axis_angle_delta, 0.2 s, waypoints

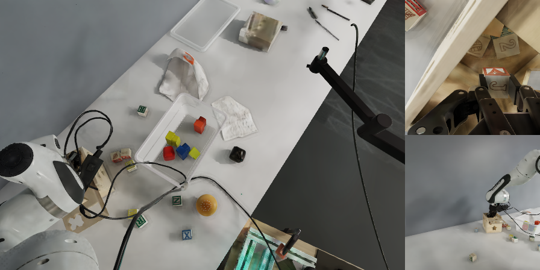R 687 -143 81, 23 -3 -97, -4 100 -4, 30. Camera 228 -170 845, 16 -34 -93, -91 -42 0

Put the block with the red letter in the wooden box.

position: 0.0 0.0 0.0; rotation: 0.13 0.48 0.87 0.1; gripper: 4.3
